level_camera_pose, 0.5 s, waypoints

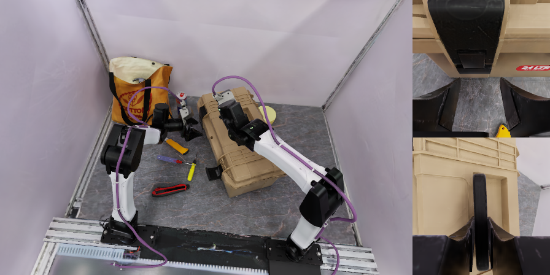R 141 707 534, 7 56 83, 87 -44 22, 18. L -14 852 611, 93 22 29, 29 -1 -96, 62. Camera 953, 2 84 55, 100 -3 0
R535677383507556583587456522018 L496713403593522529529499404062

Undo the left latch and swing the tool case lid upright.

R535677383507556583587456522003 L500714405593522530531498405062
